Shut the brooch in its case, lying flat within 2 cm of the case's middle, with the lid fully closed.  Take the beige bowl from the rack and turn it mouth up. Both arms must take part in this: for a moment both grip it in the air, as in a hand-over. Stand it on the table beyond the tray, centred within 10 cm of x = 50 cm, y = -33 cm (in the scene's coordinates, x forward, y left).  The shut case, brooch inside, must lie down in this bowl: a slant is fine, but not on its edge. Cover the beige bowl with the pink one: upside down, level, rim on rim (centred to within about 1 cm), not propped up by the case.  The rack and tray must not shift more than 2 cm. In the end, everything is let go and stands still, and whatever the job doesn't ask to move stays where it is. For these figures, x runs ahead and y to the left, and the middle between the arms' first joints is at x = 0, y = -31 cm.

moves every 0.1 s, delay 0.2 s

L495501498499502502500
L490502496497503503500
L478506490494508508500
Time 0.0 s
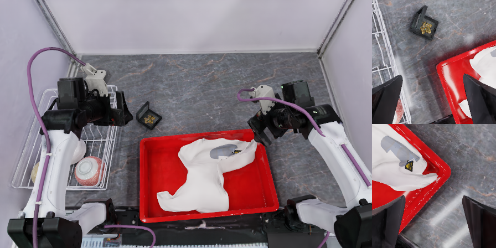C561 R555693354461582542570496571085 L441679363534569564594476476085

L469507485491512511500
L463505482489517513500
L463505478488520514500
L476504480490518510500
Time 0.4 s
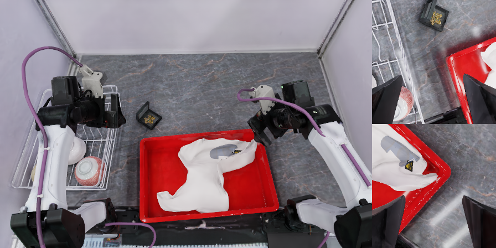C561 R555693354461582542570496571085 L433682361530576558595481475085

L476506477490519510500
L474506475489520511500
L478503481491517509500
L472504480490516510494
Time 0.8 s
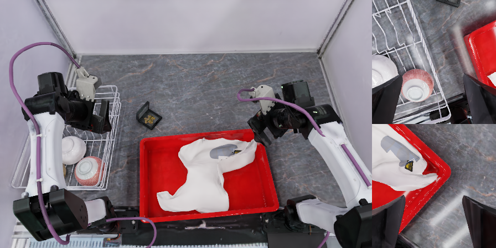C561 R555693354461582542570496571085 L422684357528585545593489464085

L469505478488518512494
L473503481490515510500
L468505479489515512500
L467506477488517513500
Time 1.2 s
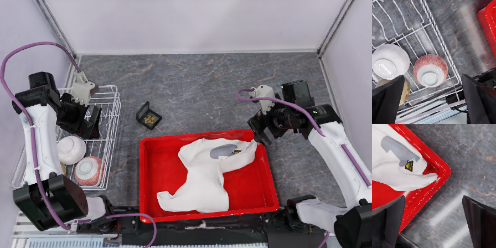C561 R555693354461582542570496571085 L412687352523592533588495452080

L472503479490514511500
L467503479489515512500
L465504478487516512500
L471502481489514510500
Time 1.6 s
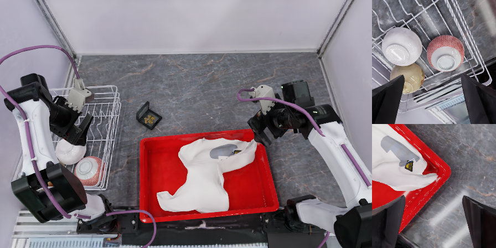C561 R555693354461582542570496571085 L403689348516596523582500443080

L468504480487514511500
L466504478487516512500
L472502480488513510500
L468505478487514511495
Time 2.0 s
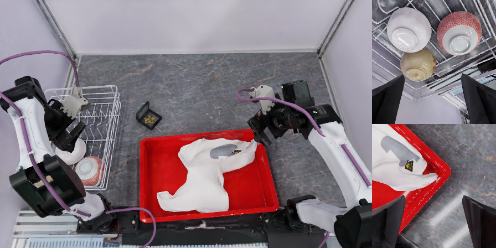C561 R555693354461582542570496571085 L394691345508599514576503435080

L466508477486515511495
L472507480488513509500
L470516479488512508500
L470521481489511507500
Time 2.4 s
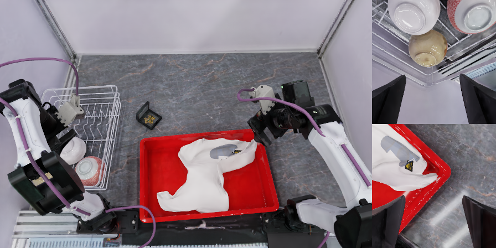C561 R555693354461582542570496571085 L383693340496600504567505426075

L474521483490509506500
L476521486492508504500
L481520490494507503500
L484521490495505501500
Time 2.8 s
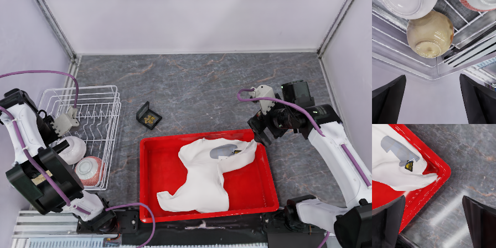C561 R555693354461582542570496571085 L375698336490599497561504421075

L487519491495504501500
L490516493496504500500
L493513493497503500500
L495511492497502499500
